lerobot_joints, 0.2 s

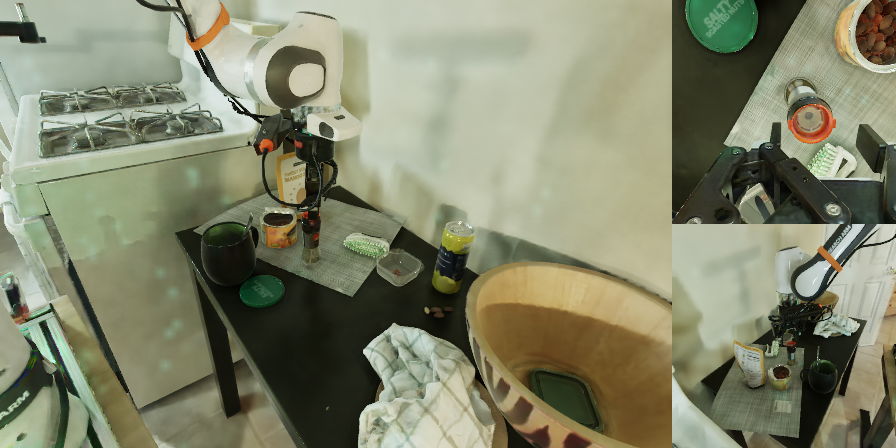R joints 10 11 -3 -130 2 141 48, 532 68 136, 0 2 -100, 68 73 1, 66. Camera 102 -418 505, 61 59 -53, 72 -70 4
{"j1.pos": 9.9, "j2.pos": 10.8, "j3.pos": -3.0, "j4.pos": -129.9, "j5.pos": 2.3, "j6.pos": 141.4, "j7.pos": 48.0, "grip.pos": 75}

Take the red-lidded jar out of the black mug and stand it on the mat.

{"j1.pos": 10.0, "j2.pos": 4.6, "j3.pos": -3.3, "j4.pos": -128.9, "j5.pos": 1.2, "j6.pos": 134.5, "j7.pos": 48.8, "grip.pos": 75}
